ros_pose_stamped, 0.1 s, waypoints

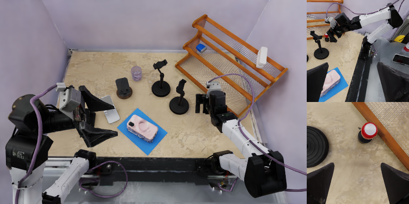R 302 -274 96, 78 -5 -62, 1 -100 8, 88. L 65 130 448, 22 -97 -7, -96 -23 18, 89. Camera -152 11 957, 48 -1 -88, 0 -100 1
right_pose: {position: {x: 0.3022, y: -0.2744, z: 0.0961}, orientation: {x: 0.901, y: 0.021, z: 0.432, w: 0.037}}
right_gripper: {position: 0.0879}
left_pose: {position: {x: 0.0650, y: 0.1299, z: 0.4482}, orientation: {x: 0.610, y: -0.400, z: 0.494, w: 0.473}}
left_gripper: {position: 0.0892}

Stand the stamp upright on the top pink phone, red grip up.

right_pose: {position: {x: 0.3305, y: -0.2906, z: 0.1022}, orientation: {x: 0.885, y: 0.010, z: 0.463, w: 0.044}}
right_gripper: {position: 0.0887}
left_pose: {position: {x: 0.0652, y: 0.1303, z: 0.4482}, orientation: {x: 0.611, y: -0.398, z: 0.494, w: 0.474}}
left_gripper: {position: 0.0888}
